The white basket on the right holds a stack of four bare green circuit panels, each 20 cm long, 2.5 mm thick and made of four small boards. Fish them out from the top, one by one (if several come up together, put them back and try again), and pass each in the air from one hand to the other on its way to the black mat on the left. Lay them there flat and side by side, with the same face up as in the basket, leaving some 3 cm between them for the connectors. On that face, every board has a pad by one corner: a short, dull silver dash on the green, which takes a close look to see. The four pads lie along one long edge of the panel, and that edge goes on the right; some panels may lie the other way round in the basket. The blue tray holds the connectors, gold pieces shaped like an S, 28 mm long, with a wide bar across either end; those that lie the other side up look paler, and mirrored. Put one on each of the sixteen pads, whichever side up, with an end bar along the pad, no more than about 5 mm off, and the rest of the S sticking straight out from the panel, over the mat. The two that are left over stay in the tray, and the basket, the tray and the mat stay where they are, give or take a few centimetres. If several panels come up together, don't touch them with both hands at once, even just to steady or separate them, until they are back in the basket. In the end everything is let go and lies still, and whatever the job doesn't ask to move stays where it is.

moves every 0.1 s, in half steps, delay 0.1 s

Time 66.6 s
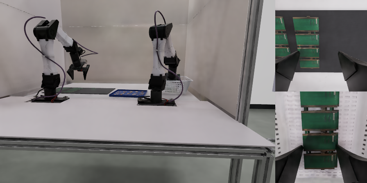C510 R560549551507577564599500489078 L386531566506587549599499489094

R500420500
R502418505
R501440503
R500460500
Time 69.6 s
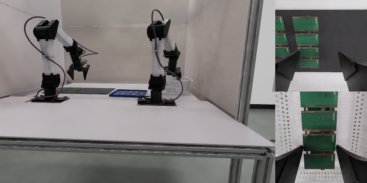C510 R560537551507577564599500489078 L387532566507588548599499489094

R487406502505498498500 L570468506495490496500
R487382508510496495500 L572462513497484497500
R469388504510496495500 L574460511497482497500
R450412493508494496500 L574462507494478498500
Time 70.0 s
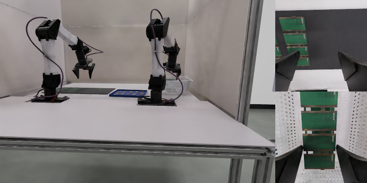C510 R559528552507576565599500490078 L398528565508589546599497488094

R438434484 L573462504494478500500
R428450481503496497500 L573462504494478500500
R426462482504500495500 L570464501494478500500
R419470482506500494500 L570464501494478500500
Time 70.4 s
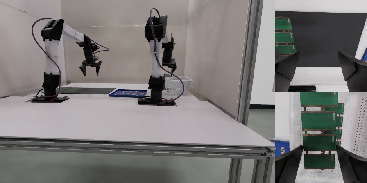C510 R548520551502575566600501495078 L412523566507590543600496492094

R447484481504504495500 L544474503496480501500
R450494478501506496500 L544476501496480501500
R447494481502506494500 L546474501495480502500
R429496479504504495500 L566466504495480502500
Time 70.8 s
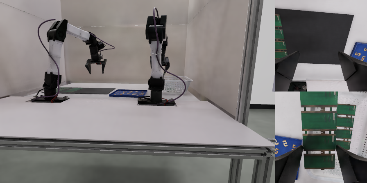C510 R536518549500573568600501499078 L421519566505591541600495498094

R444490484504504495500 L554474504496486501500
R452488485506508494500 L547478500495484502500
R453488488506510494500 L539478497492482504500
R436492484507508492500 L556468503495482502500
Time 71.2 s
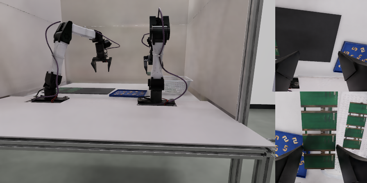C510 R524518547498573568600501503078 L432516566504592539600494502094

R452488487508506494500 L544476501497486503500
R457486489508510494500 L527486495497488503500
R457488489508512494500 L510490495496486505500
R441488488509510493500 L512486502497486503500
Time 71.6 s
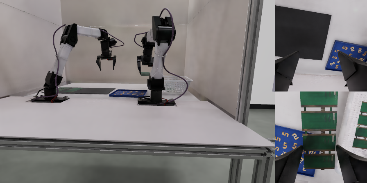C510 R513518545496572569600500506078 L441513566504593537600494505094

R455490490508508494500 L510488508499488504500
R460490492508512494500 L504494501499492504500
R460492494509514493500 L494498500500494506500
R439492491509510493500 L493496502501494504500
